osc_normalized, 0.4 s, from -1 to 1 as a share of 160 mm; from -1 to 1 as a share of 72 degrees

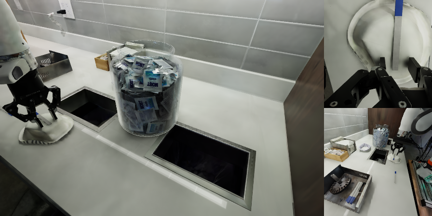R 331 -40 51, 0 0 -100, 100 0 0, 40. Camera 224 -541 395, 66 43 -61, 56 -83 3

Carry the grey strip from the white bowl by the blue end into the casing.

[0.004, 0.349, 0.069, 0.000, 0.000, 0.000, 0.09]
